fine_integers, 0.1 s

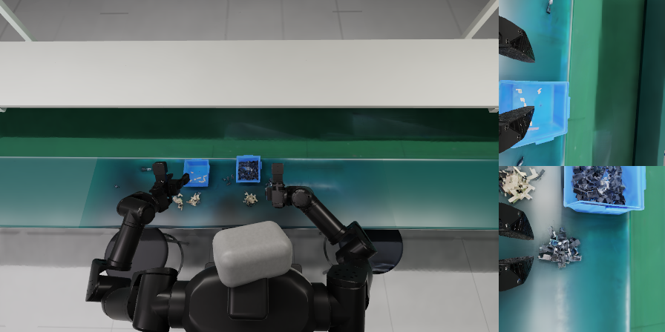R 458 -101 60, 38 0 -92, 0 -100 0, 22. L 513 339 136, 71 -5 -70, 1 -100 7, 60. Camera 33 -15 1297, 41 2 -91, 1 -100 -2
45818,-10055,5993,-30772,49,-6146,2177,51285,33875,13579,28422,494,11842,5960

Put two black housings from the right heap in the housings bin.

46606,-10006,3812,-30800,39,-6095,2219,51278,33888,13579,28421,492,11843,6025
